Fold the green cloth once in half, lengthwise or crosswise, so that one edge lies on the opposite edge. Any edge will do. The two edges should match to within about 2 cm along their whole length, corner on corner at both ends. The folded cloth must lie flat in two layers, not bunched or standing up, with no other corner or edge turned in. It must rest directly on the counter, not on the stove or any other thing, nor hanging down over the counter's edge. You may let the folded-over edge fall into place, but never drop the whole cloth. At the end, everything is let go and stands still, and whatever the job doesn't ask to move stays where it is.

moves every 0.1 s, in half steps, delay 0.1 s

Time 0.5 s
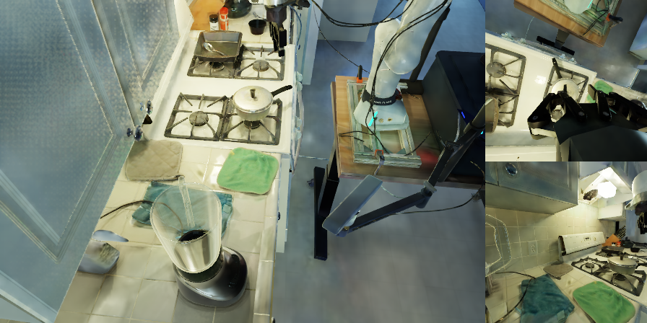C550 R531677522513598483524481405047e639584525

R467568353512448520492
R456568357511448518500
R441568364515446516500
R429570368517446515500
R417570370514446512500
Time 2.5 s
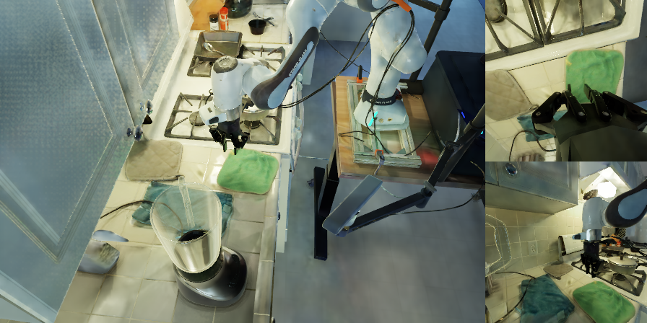C550 R487723449501600499594499467034e580606504

R489494498
R491494497
R491496497
R494498499
R496500501
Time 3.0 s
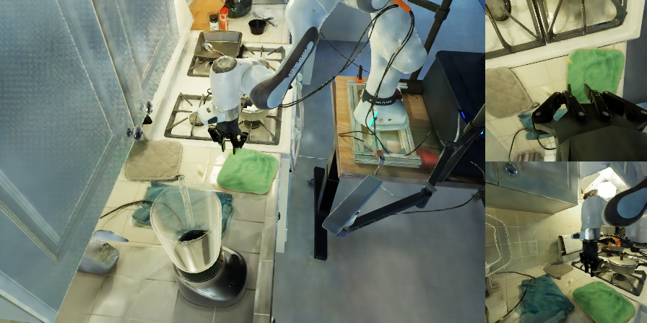C550 R486722448500600500595499468034e580607503

hold
hold
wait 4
R488526504
R479548508
R475554508498502500500
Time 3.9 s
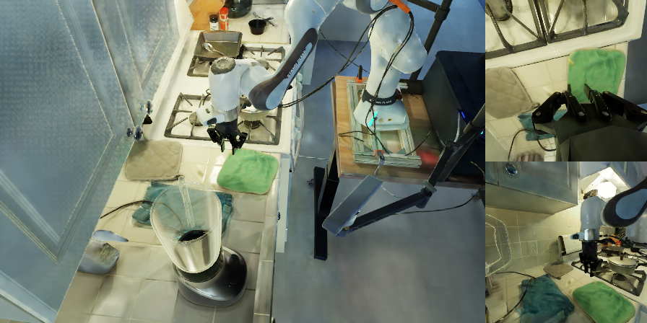C550 R485724449501600501595499469034e579608503

R474560504
R477556498
R481550495
R483542495497502505500
R485532494
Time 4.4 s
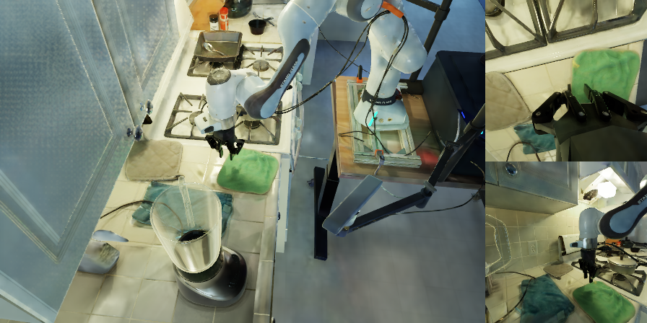C550 R483734450502600501595498468034e575612502

R487524494
R489520494
R489520494
R491522495
R491520495
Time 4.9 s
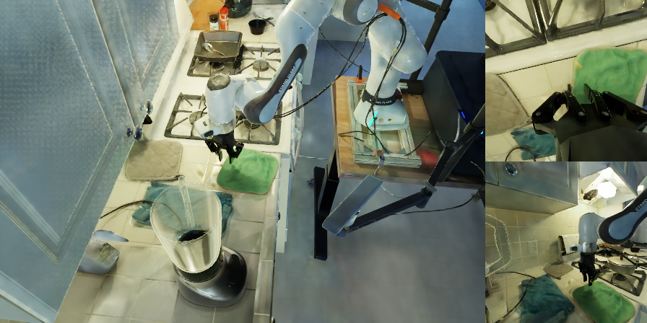C550 R483738450502600501595498468034e573615501

R491516495
R491512493
R491508493499502504466
R491504493499502504466
R491504495499504504470
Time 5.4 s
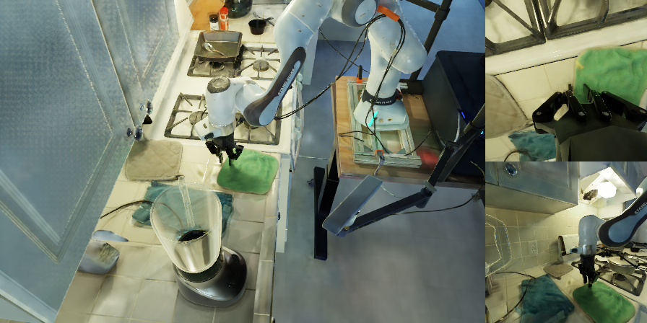C550 R482740451502600501595499468025e572616501

R493502495498504502479
R493504495498504502489
R493504495498504502491
R495504497498504502491
R498502498498502502491
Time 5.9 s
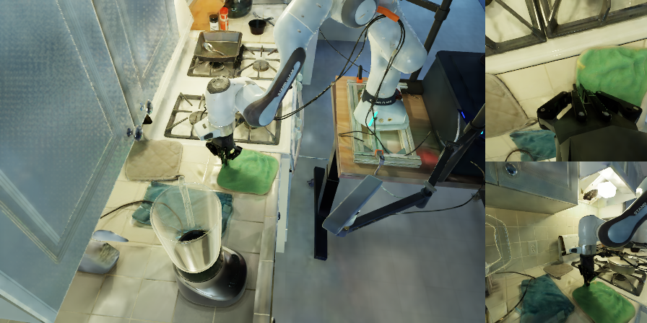C550 R482740450501600500595499467009e572616501

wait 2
R502502502
R504502501
R504502501
R504502501
R504502501
R504502501
R504502501
R504502501
R504500501
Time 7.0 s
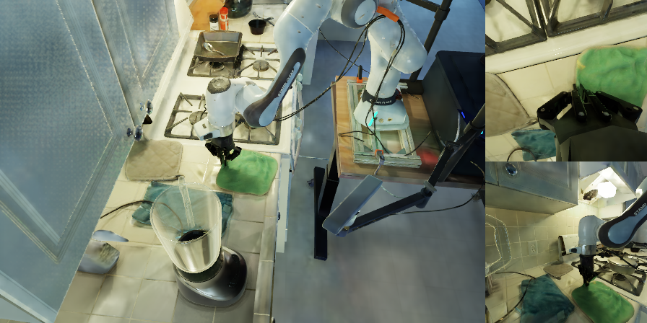C550 R481740450500600500594500467009e572616501

R504500501
R504500501
R504500501
R504500501
R504500501
R504500501
R491496495
R478492491
R480476489503500504491
R480462489504500510491
R492434487508500521491
R503408483511500531491
R535384480515502544491
R563368479519502554491
R595374476522502561491
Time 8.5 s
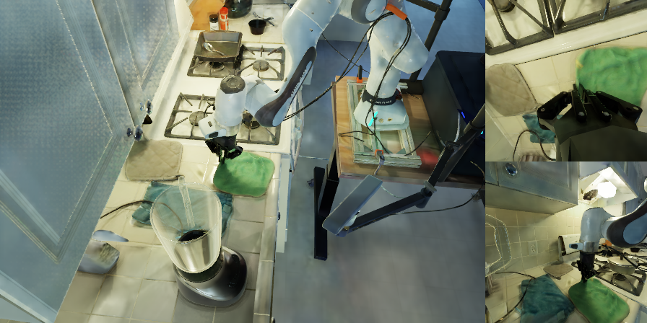C550 R480732446483598506593518468009e579610498

R618386476521502565491
R630420476519504564491
R597448488512504545491
R593466488510504547491
R582490490515506552491
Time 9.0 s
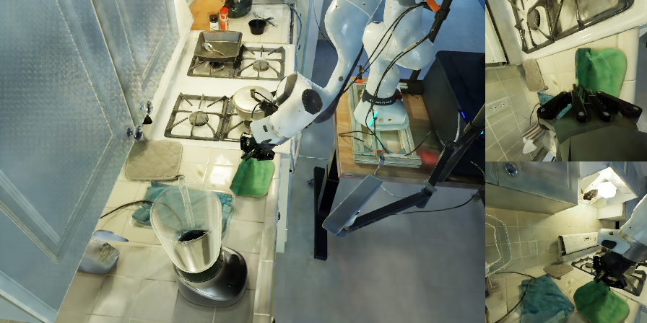C550 R501719438448583518580555475009e600597494

R584506484518506562491
R581524476518506560491
R568532470516504556491
R546534470512504545491
R528534473508504533491
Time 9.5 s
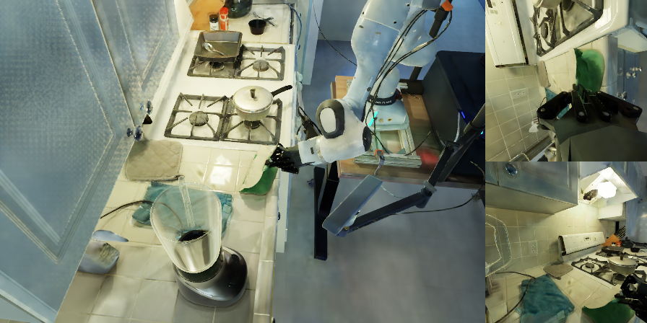C550 R520727436425560526558580483009e608597486

R508530476500504514491
R494524479496504501491
R479516481491504485491
R470514481486504474491
R465508486487506470491
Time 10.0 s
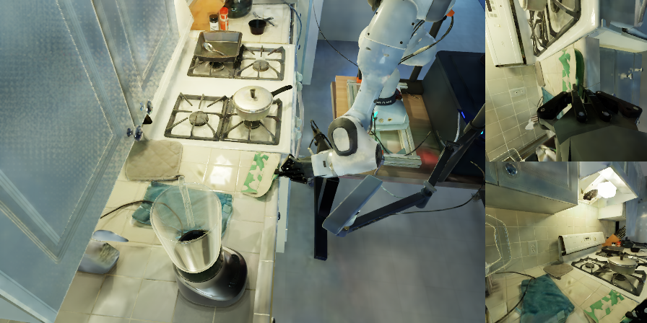C550 R527736434424559526557581482009e608601480

R464500490489506471491
R469488487493504483491
R477482484496504490491
R483480485
R485480484
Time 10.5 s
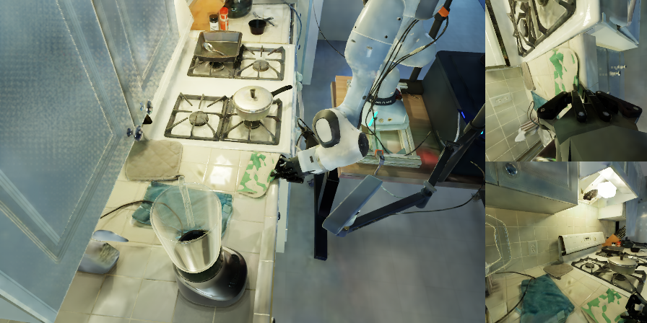C550 R524740435433571523567571477009e604601483

R485480484
R485480484
R486482486
R487486492
R490490500
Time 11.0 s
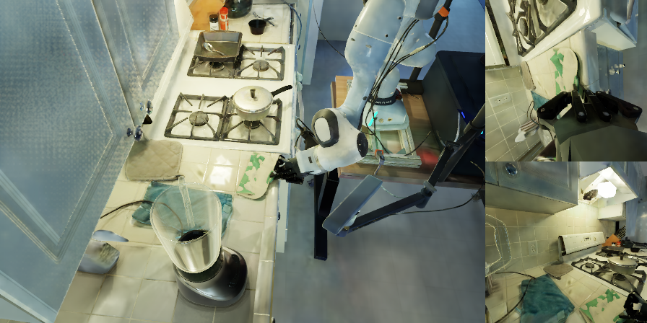C550 R523738433434572523568570476009e604601483

R494496503
R499498504
R501498504
hold
hold
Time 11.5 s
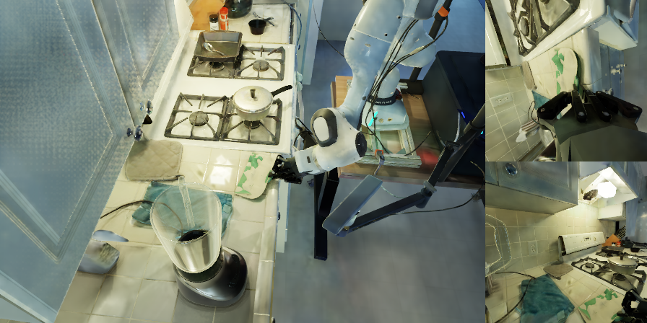C550 R522737433434571524567570476009e603601483

hold
hold
R502500502500500500525
R502500500500500500525
R502500500500500500524
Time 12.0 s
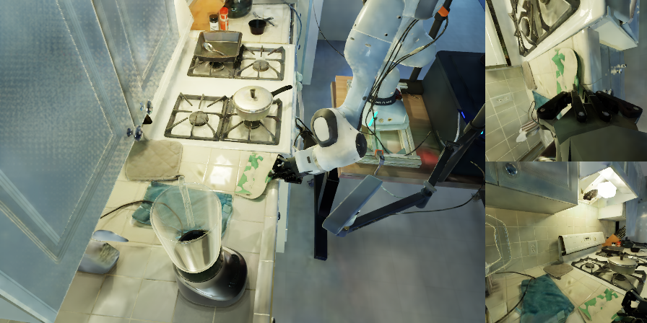C550 R522737433434571524567570476014e603601483

R502500500500500500515
R502500502500500500506
hold
hold
hold
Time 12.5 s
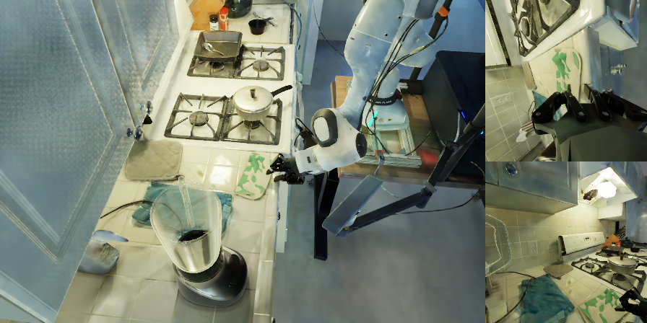C550 R522737433434571524567570476034e603601483

hold
hold
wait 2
R504484499497500494500
R508468499494500487500
R512438496489498471512
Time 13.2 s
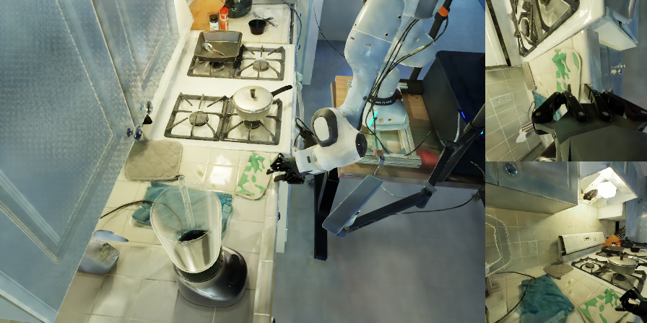C550 R523737433435572524568570476034e604600484

R515416493485498460512
R513398496480496453514
R512388498478496453505
R510404500481494461500
R508424499485494468500
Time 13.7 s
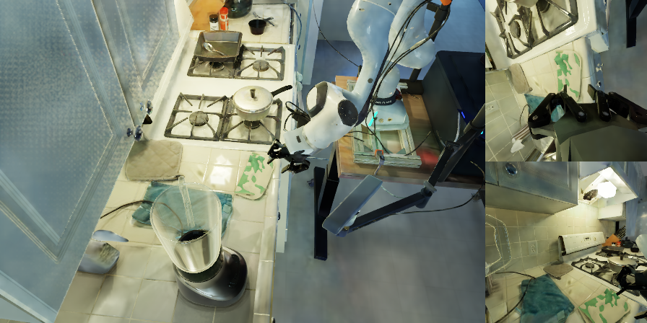C550 R525721432456588518583547469051e608593495

R506456499488494480500
R504478499494496487500
R500494502497498492500
hold
R496502501
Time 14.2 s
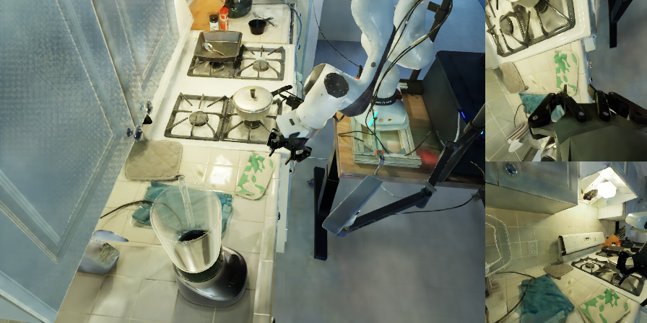C550 R527713431467594512588535469051e612590502

R494500501
R492500501
R492498501
R494498499
R495498497
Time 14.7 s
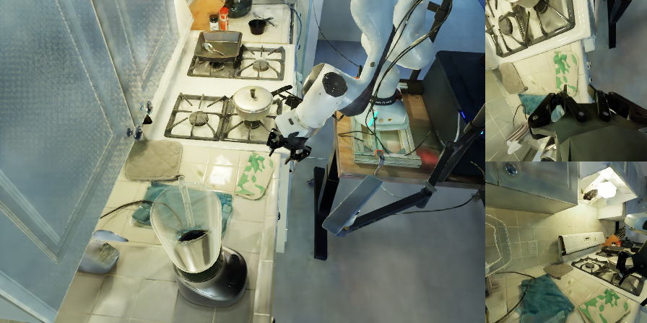C550 R527713432468594512589534469051e611590502

R497498494
R497498494
R497498494
R495498497
R495500497
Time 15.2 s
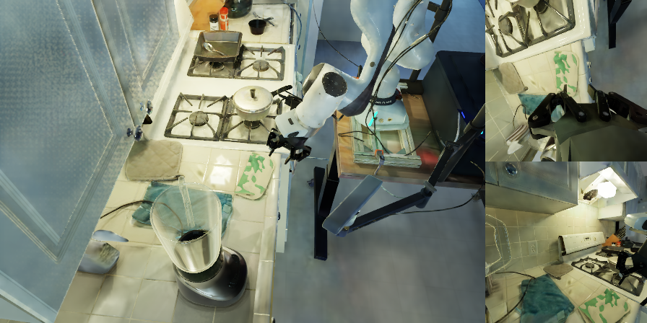C550 R527713432468594512589534469051e611590502

R497500496
hold
hold
hold
hold
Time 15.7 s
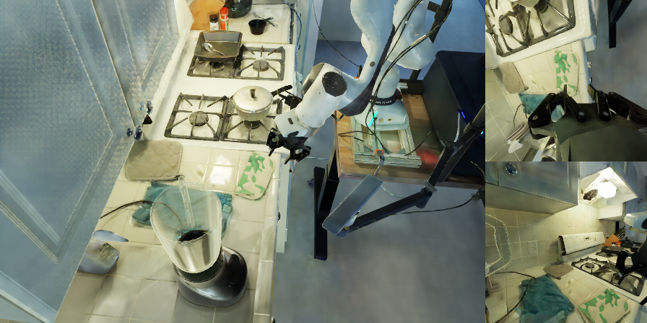C550 R526712432468594512589534469051e611590502

hold
hold
hold
hold
hold
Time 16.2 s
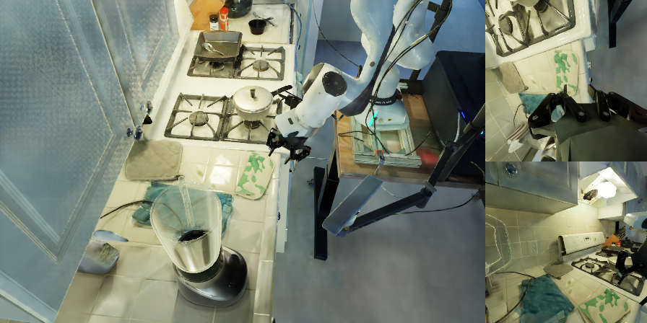C550 R526712432468594511589534469051e611590502

done
